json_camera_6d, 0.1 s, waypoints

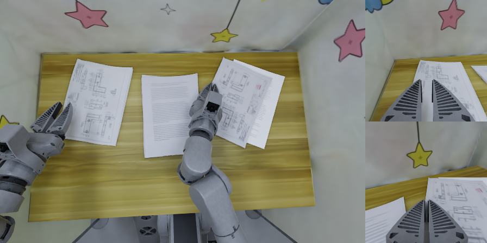R 110 -128 642, 24 -71 66, 95 33 0, 7. L -375 -45 544, 2 -75 66, 100 7 4, 25. Base. Camera 637, 5 -15 -99
{"right": {"position": [0.110, -0.128, 0.642], "rotation": [0.215, -0.626, -0.749, 0.945, 0.326, -0.001], "gripper": 0.007}, "left": {"position": [-0.375, -0.045, 0.544], "rotation": [0.074, -0.656, -0.751, 0.997, 0.067, 0.040], "gripper": 0.025}, "base": [0.000, 0.000, 0.000]}

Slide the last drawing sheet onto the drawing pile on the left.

{"right": {"position": [0.107, -0.130, 0.639], "rotation": [0.215, -0.626, -0.750, 0.946, 0.323, 0.001], "gripper": 0.000}, "left": {"position": [-0.375, -0.045, 0.544], "rotation": [0.069, -0.657, -0.750, 0.997, 0.068, 0.032], "gripper": 0.026}, "base": [0.000, 0.000, 0.000]}
